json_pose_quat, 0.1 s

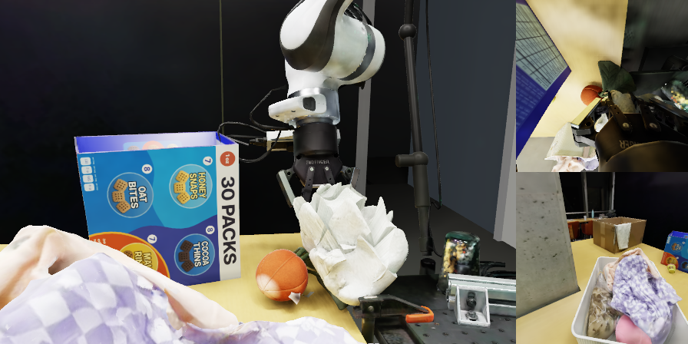R 386 -284 98, -3 39 -92, -100 -2 2, 41. Camera 538 471 357, -6 -97 -22, -100 6 0
{"arm": {"position": [0.386, -0.284, 0.098], "rotation": [0.131, -0.699, 0.686, 0.150], "gripper": 0.041}}

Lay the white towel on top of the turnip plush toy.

{"arm": {"position": [0.393, -0.297, 0.148], "rotation": [0.187, -0.657, 0.709, 0.175], "gripper": 0.001}}
